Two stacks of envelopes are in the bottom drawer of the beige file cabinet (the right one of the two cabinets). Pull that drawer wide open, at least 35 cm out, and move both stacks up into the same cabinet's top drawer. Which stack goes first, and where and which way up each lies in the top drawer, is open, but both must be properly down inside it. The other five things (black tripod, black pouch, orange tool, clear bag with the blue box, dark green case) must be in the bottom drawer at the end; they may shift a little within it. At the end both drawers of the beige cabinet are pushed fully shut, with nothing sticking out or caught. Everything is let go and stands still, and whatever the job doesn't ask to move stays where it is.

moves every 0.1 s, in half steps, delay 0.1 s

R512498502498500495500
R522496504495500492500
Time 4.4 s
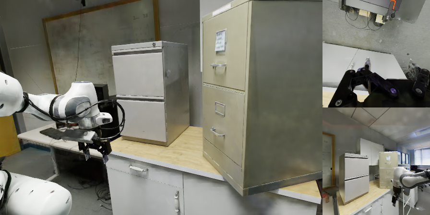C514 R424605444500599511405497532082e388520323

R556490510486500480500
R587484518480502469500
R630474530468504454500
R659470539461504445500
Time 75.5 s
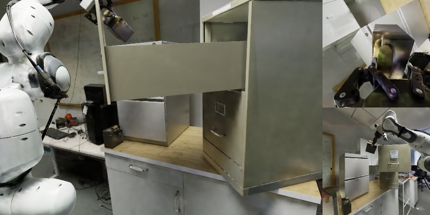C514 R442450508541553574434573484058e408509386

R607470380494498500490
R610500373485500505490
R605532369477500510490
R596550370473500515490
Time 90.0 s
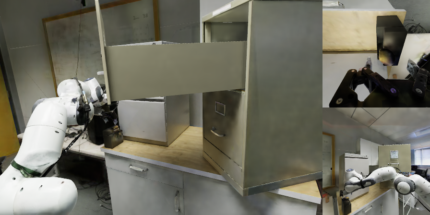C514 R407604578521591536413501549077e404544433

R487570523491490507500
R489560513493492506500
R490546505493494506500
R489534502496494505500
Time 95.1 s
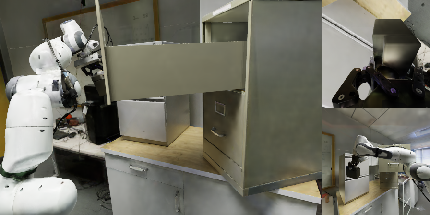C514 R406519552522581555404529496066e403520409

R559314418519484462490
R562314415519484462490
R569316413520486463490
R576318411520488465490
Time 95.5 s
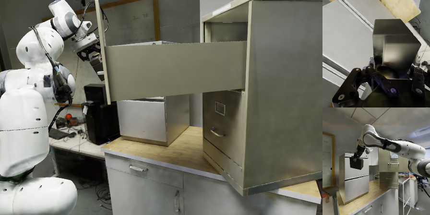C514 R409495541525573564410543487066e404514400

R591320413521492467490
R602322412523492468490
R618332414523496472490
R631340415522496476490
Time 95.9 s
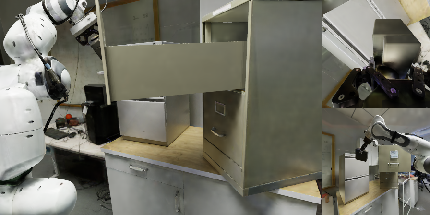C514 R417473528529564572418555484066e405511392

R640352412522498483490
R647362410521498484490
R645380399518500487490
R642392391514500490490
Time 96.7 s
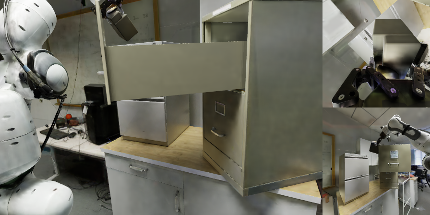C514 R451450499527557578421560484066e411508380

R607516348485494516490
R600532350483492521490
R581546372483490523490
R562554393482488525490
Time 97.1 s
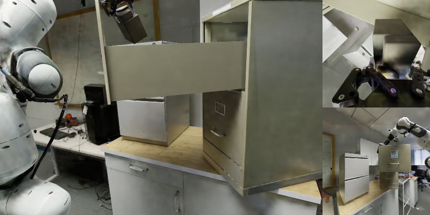C514 R465456477515567573415546474066e414507373

R534566427481486523490
R518578453477484521490
R503588482474480518490
R495592496472478517490
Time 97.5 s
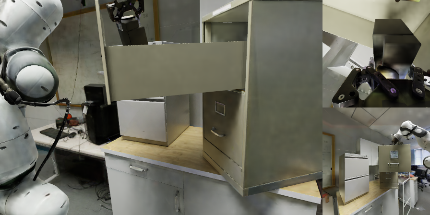C514 R468469465496576564412528461066e417507371

R494590504472480511490
R496588505472480506490
R493584506471480502490
R489580507473478498490
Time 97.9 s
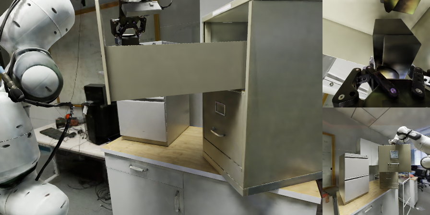C514 R465485466480584550416512447066e419508374

R490578509474478495490
R493578508474478490490
R501566503476482489490
R506554500481486488490
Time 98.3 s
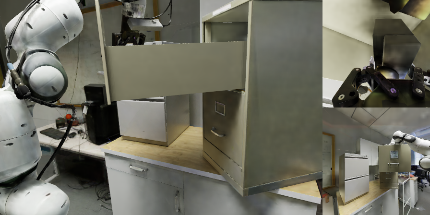C514 R461499469471589536424502435066e419508376

R513538494485492488490
R518526492490496488490
R519516488493500489490
R525518486495504490490
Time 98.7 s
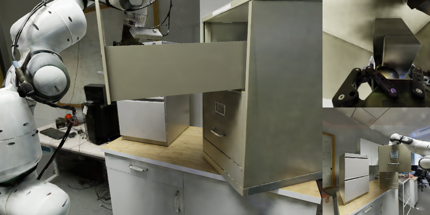C514 R459507470470591528429498430066e419508377

R525518486495504490490
R526516487493504489490
R527516485493504491490
R530514483493506491490
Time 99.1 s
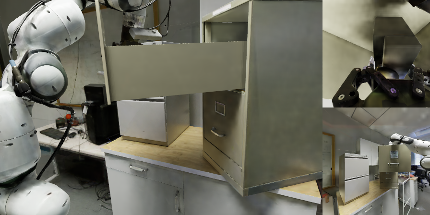C514 R459507470470591529430499429066e418508376

R530514483493506491490
R529514485491506490490
R529514485491506490490
R529514485491506490490
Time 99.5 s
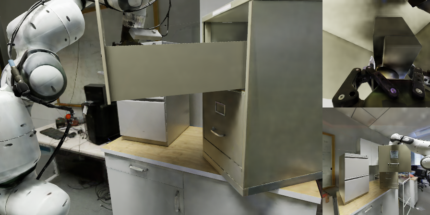C514 R459507470470591529430500429066e418508376

R529514485491506490490
R515508493491506490490
R502500501491506490490
R502500501491506490514
R502500501493506491512
R507500498492508493512
R512498496492508493508
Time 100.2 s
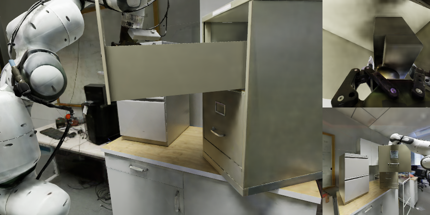C514 R457508471470591528431499428074e418508376

R517494494493510491500
R520492493495510492500
R517490494495508492500
R515490495498506493500
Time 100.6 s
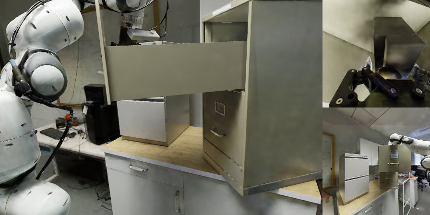C514 R457508470471592527429499429078e417508376

R511492498
R508498501
R506500502
R511504498
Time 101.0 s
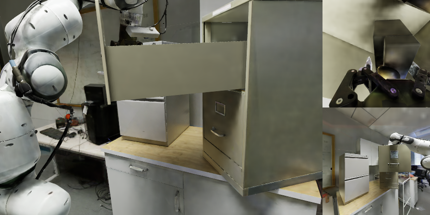C514 R458507470474593527428500431078e417508376

R520508493
R513496494499498502500
R504482495
R502456501508498501500
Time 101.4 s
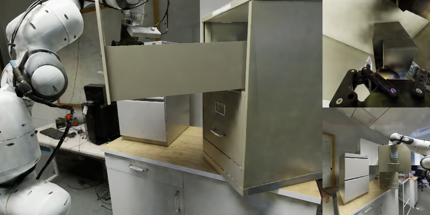C514 R460507468475593526427499432078e418508377

R503434508515502499500
R522406504527510495500
R543388499535518492500
R562364489544526487500
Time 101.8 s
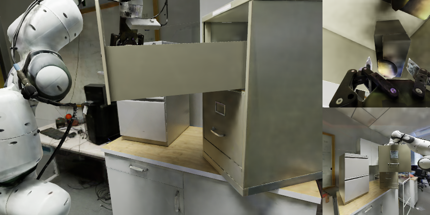C514 R462498468478592533425506434078e420509378

R570346484549532482500
R564334473555538480500
R553326462557538479500e476490446
R529330447555536480500
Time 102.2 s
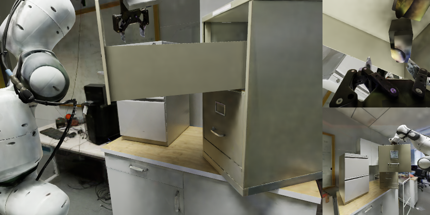C514 R472476465496583556417528452078e421509376

R509340431552534481500
R479364419544530480488
R448386416538524480488
R414418412528522476471
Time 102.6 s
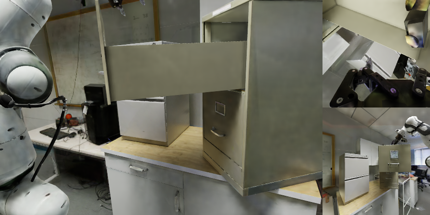C514 R475451454518565574415548478071e414507365

R390440407521522472481
R380478410510524467466
R376510416501526464474
R384558422487534455464
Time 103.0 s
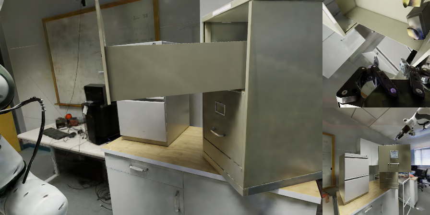C514 R462437440536553577421561495044e400508350

R391592427477542447472
R403628433466552438468
R415650436459560433477
R441664446455562434486
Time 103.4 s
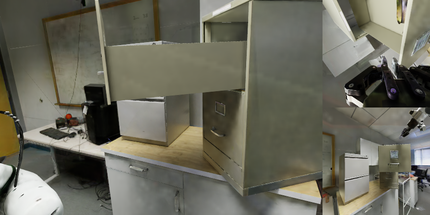C514 R446443427563547562439579502009e378517336

R467668451454560435495
R502654467460550446500e360630475
R526640476469540456500
R550616491479526471500
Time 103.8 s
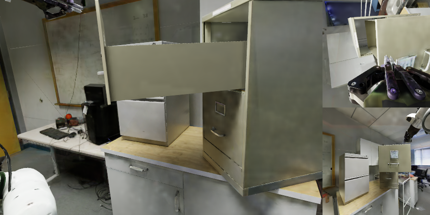C514 R439461421588535533464593497000e357532330

R565598503487516482500
R558574509492508488500
R550556510494506493500
R531538508496504494500
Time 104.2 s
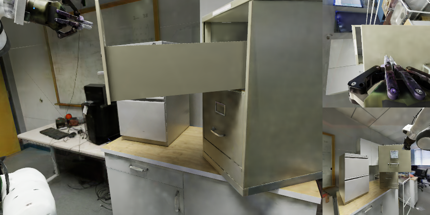C514 R446473420592530524471596494000e351539328

R518526505498504495500
R509520504498504493500
R505518504498504493500
R505518504498504495500
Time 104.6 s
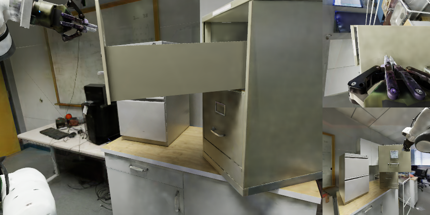C514 R449474421592530524471595494000e351539328

R507520505498504495500
R505518504498504495500
R501514503
R497508501
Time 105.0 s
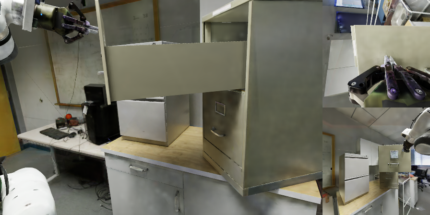C514 R450476421593528523473596494000e350540328

R497502501
hold
hold
hold
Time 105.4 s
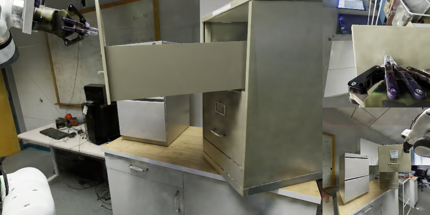C514 R450477421594527522474596494000e348542329

hold
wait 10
R507500505
R515502506
R541502511
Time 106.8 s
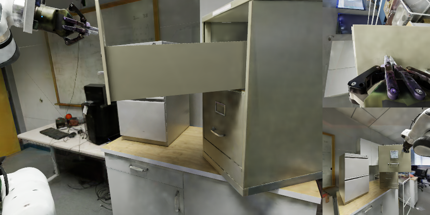C514 R450476421594527522474596494000e349541329

R562504517
R603504526
R638506535
R666506542
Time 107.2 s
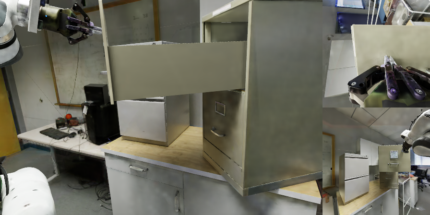C514 R454476422593528524473596495000e350539330

R682508545
R685510547496504499500
R682510545496504499500
R676512543496504499500
